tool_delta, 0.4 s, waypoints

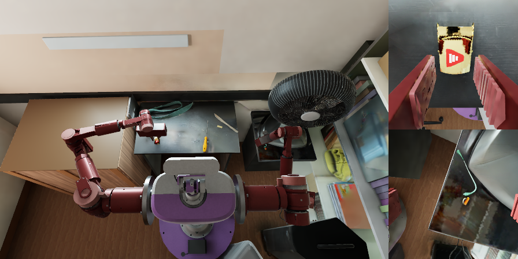R 425 1234 565, 2 96 27, 94 -11 32, 92. L -267 1184 566, 0 100 1, 100 0 1, 31. Camera 1358, -2 88 47, 100 2 0

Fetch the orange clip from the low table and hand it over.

R461525570502481551500 L500499504500499500499
